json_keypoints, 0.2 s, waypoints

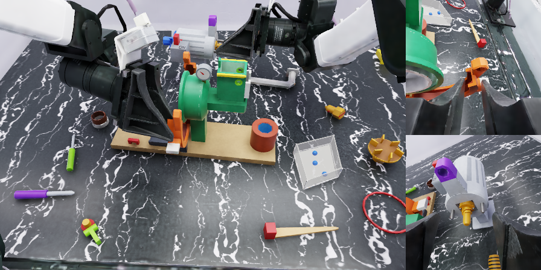R 507 -16 112, 17 99 0, 93 -16 -34, 75. L 235 72 124, -30 -94 -15, -89 22 40, 24. Camera -104 -8 483, 67 5 -74, 6 -100 -2
{"right": {"points": [487.1, -134.1, 112.6, 463.2, -8.2, 128.7, 551.5, -23.4, 96.0]}, "left": {"points": [270.8, 184.6, 141.9, 215.1, 76.4, 132.2, 254.4, 66.7, 114.8]}}

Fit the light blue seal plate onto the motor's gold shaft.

{"right": {"points": [487.2, -134.1, 112.8, 463.1, -8.1, 129.0, 551.9, -23.4, 96.2]}, "left": {"points": [274.2, 201.1, 146.5, 219.6, 92.3, 136.9, 259.5, 83.2, 118.5]}}
